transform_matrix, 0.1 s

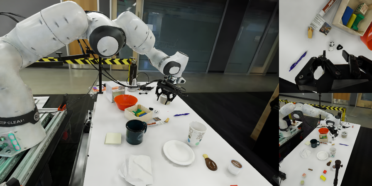R 683 290 110, -14 17 -97, -82 53 21, 54. Camera 355 -509 531, 18 90 -40, 98 -16 9
matrix: -0.557 -0.818 -0.141 0.683 -0.828 0.534 0.172 0.290 -0.065 0.213 -0.975 0.110; gripper: 0.054

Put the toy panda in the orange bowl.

matrix: -0.536 -0.826 -0.176 0.687 -0.840 0.500 0.209 0.304 -0.085 0.260 -0.962 0.097; gripper: 0.055
